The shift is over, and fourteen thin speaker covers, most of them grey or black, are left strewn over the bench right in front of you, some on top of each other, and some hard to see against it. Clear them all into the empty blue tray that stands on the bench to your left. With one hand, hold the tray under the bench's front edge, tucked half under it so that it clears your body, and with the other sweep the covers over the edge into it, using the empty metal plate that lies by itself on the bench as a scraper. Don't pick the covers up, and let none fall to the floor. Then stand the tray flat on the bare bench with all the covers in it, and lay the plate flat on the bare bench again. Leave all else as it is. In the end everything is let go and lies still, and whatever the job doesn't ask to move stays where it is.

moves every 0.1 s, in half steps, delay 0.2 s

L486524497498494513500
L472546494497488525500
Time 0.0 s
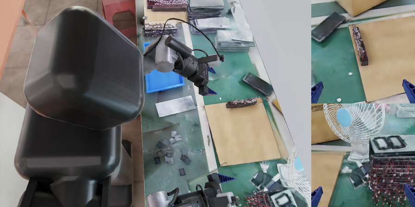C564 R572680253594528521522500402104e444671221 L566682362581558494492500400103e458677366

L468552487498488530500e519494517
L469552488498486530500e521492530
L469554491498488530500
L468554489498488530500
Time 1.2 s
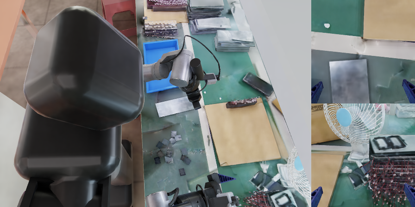C564 R572680253594528521522500402104e444671221 L548710358538592506521498402103e470674371

L489518494498496510500e515490522
L492514494498496507500e511486531
L493512501501498507500
L494510497
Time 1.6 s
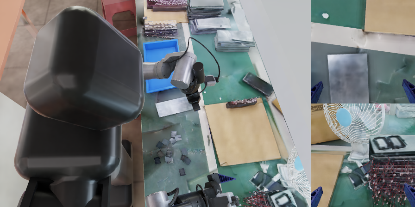C564 R572680253594528521522500402104e444671221 L546714358532594506524498403103e472672374

L493510498500498506500
L493512498500498506500e514488523
L494508497500498506500e513484531
hold
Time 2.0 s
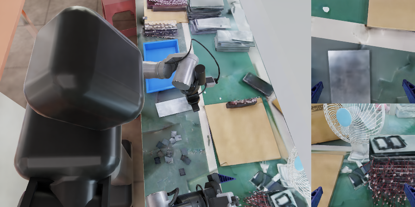C564 R572680253594528521522500402104e444671221 L545716358528596507525499403103e473671376

hold
hold
hold
L483516505498500510500
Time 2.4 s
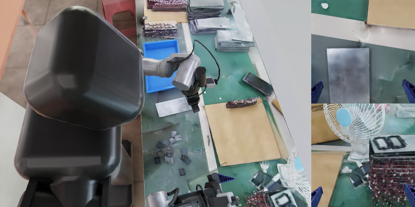C564 R572680253594528521522500402104e444671221 L544716357527596507526500403103e475670380

L466532511494502520500
L460538516494500522500
L460538519495500524500e505482534
L477522511497500514500e510476540
L486518511498500510500
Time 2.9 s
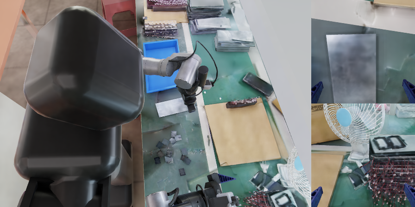C564 R572680253594528521522500402104e444671221 L538723359513599503525499403103e474669381

L479524504497502514500
L479526509498500513500
L489514505498500507500e508478531
L493514501e510474537
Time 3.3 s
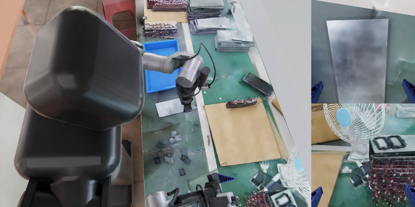C564 R572680253594528521522500402104e444671221 L533727361504600501524500403103e475666386

L498516504
L497518500
L499514501
L497512500500500503500e509482519
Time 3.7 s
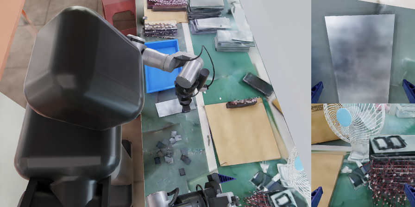C564 R572680253594528521522500402104e444671221 L532731361502600500524500403103e476663390

L496514498e514478523
L501512504
L497510500
L500506500
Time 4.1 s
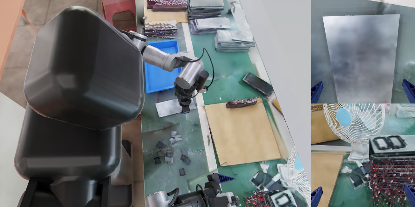C564 R572680253594528521522500402104e444671221 L531733362500600500524500403103e478661393

Le504494507
Le504494507
hold
hold
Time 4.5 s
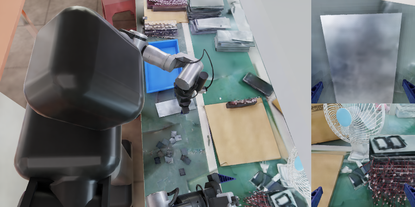C564 R572680253594528521522500402104e444671221 L531735362500600500524500403103e478660393

hold
R493504510490494493495 L501504499
R487510521479488484495 L500508497
R482520525476486484493 L500508497
R482520525476484484495 L499508499e507490510
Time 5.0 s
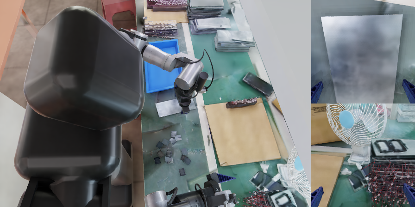C564 R571680254594524522525494403101e442670221 L531735362500600501524500403103e478660393

R481518524475484485493 L499506499499502501490e510486513
R481520524475486485495 L500502503500502500490
R482518525476486484493 L500502500500500500469
R482520525478486485494 L499502499500500500473
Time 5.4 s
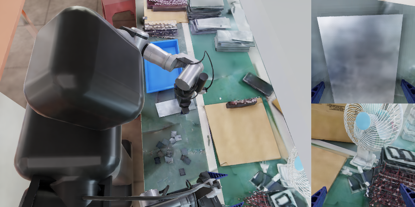C564 R568682259594517529533473410092e438668218 L531736361500600500524500403097e479659394

R482518525476484484492 L499502499500500500486
R482518525476484484495 L497502500500500500488e507488510
R481518524476486484493 L499474499499498501488e511478517
R481518524476486484495 L501446499499498501488
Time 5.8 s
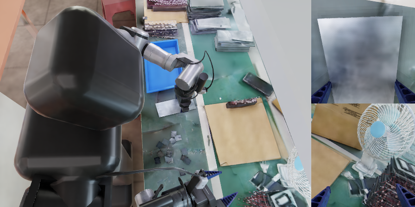C564 R564685264592510537537453420083e436666217 L532736361501600500524500403081e480658395

R481518524476486484492 L519442491499484499490
R482518525476486484494 L524452482497470500490
R482518525476484484493 L523466475493466501490e526484498
R484516524476484484495 L525476477493464501490e525482501
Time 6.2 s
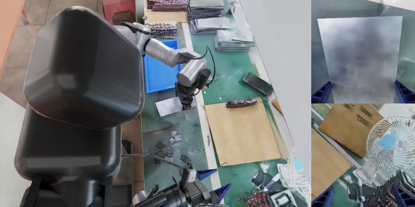C564 R561688270589506545537435434074e436666216 L532728360499600499533500406081e482655397

R484516524476486484493 L520484481497466503490
R482516525476486484495 L519486476494466503490
R482516525475484482492 L522484476493464501490
R484514524475484482494 L520484478494464503490e518488499
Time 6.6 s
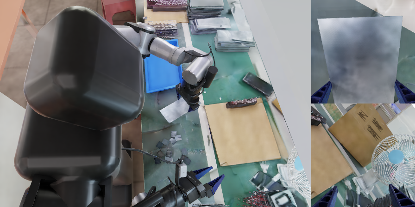C564 R557691275584503554535420451065e437666215 L536723355498600494557497418081e486653396

R484516524476486484493 L520484475494464503490e518482502
R482514525476486484495 L522486482496464501490
R482514525476484484493 L519486479494464503490
R482514525478484483495 L520484475493464501490
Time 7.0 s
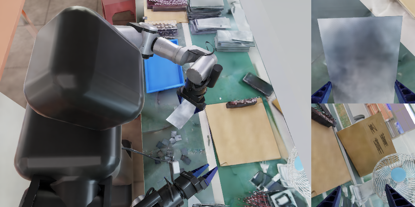C564 R554693280578504562527408471056e438666214 L540720350498599489577495437081e489652394

R484516524476486481492 L522484476493464501490e513492499
R484516524475486482494 L520484478494464503490e514488500
R484514527476484484493 L520486481494466503490
R482514525476484484495 L519486474494466503490
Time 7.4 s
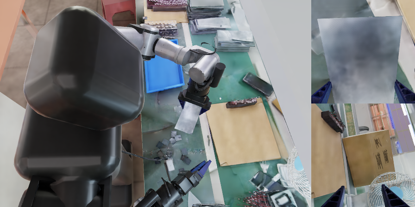C564 R550696285571506570517402491047e440666213 L544718345500599484592494461081e491653393

R482514525478486483493 L520484475494464503490
R482514525478486483495 L522484476493464501490e509496497
R487514527479486484494 L522484479493464501490e508492500
R491512525481488485495 L519484479494466503490
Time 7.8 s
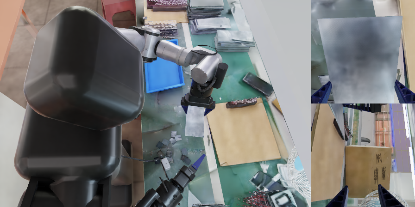C564 R547699290565510576504401509038e443666211 L547715340502598480599496488081e492653390

R499514537485490490495 L518484475494464503490
R507516548486492491500 L522482476496464501490
R520514558492494494500 L520482475493466501490
R528512561 L520482475493466501490
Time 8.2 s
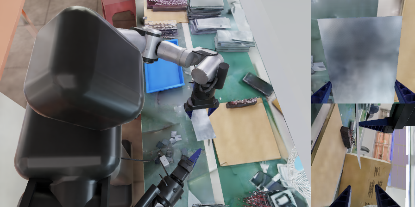C564 R546702297559514579493403523032e448667212 L551713335505597478599498516081e493653389

R528510556 L513490488497480500490e507494502
R523510547 L504494496e507486510
R519510537
R511506520
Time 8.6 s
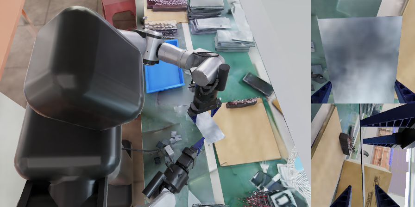C564 R551704308558515580491403525031e455671217 L554711332509597476594500534081e494654388

R508506517
R509506519e505508523
R508504520
R510502513
